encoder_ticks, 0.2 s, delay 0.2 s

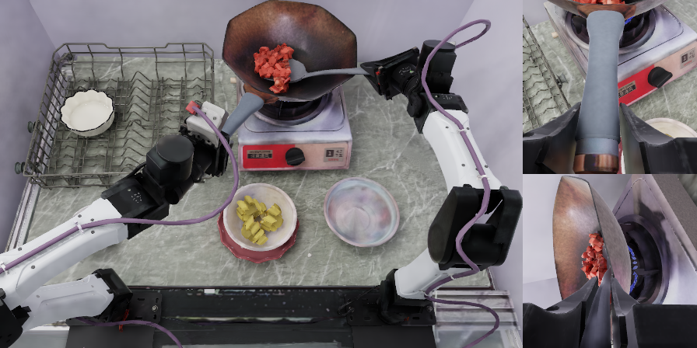R joints -3 92 77 -11 -15 65, 482 -252 268, 88 22 -42, -31 -39 -87, 12. L joints -46 61 47 0 -18 -4, 286 74 257, 86 -46 -22, -47 -88 -1, 35. Camera -179 23 956, 48 -4 -87, -1 -100 4
2015,3092,2924,1918,1877,2784,12,1521,2739,2579,2049,1845,2000,35

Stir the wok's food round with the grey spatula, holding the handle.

2072,3055,2996,1770,1962,2816,0,1527,2741,2586,2071,1849,2010,0
